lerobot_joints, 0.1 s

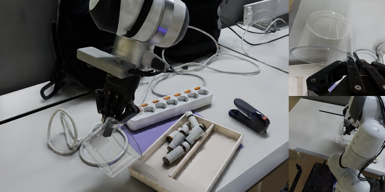R joints -35 22 40 -136 27 145 60, 476 129 120, -10 47 -88, 98 19 -1, 6. Camera 20 359 544, 67 -50 -55, -60 -80 0
{"j1.pos": -35.2, "j2.pos": 21.6, "j3.pos": 40.3, "j4.pos": -135.6, "j5.pos": 26.9, "j6.pos": 145.0, "j7.pos": 59.6, "grip.pos": 7}

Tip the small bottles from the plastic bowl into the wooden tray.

{"j1.pos": -21.3, "j2.pos": 15.9, "j3.pos": 34.1, "j4.pos": -135.9, "j5.pos": 9.3, "j6.pos": 147.7, "j7.pos": 81.9, "grip.pos": 0}
